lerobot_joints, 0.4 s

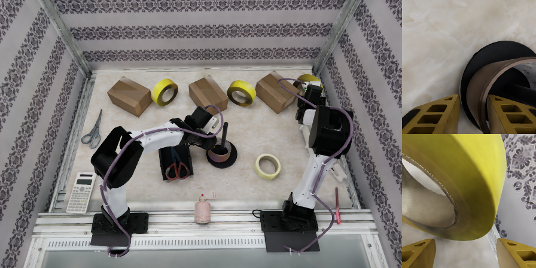R joints -15 121 66 23 19 -15, 508 -497 57, 68 -52 -51, -36 -85 38, 49. L joints -42 108 70 -22 8 -16, 306 -25 60, 26 -43 -87, -54 -81 23, 22. Camera -169 3 961, 49 1 -87, -1 -100 -1
{"right_j1.pos": -15.2, "right_j2.pos": 121.4, "right_j3.pos": 65.9, "right_j4.pos": 23.1, "right_j5.pos": 18.8, "right_j6.pos": -14.8, "right_grip.pos": 53, "left_j1.pos": -41.8, "left_j2.pos": 108.0, "left_j3.pos": 69.5, "left_j4.pos": -21.8, "left_j5.pos": 7.7, "left_j6.pos": -15.7, "left_grip.pos": 24}

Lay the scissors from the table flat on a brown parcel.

{"right_j1.pos": -13.2, "right_j2.pos": 104.0, "right_j3.pos": 58.9, "right_j4.pos": 13.9, "right_j5.pos": 17.1, "right_j6.pos": -13.9, "right_grip.pos": 54, "left_j1.pos": -31.5, "left_j2.pos": 102.3, "left_j3.pos": 75.3, "left_j4.pos": -32.4, "left_j5.pos": 12.1, "left_j6.pos": -7.2, "left_grip.pos": 24}
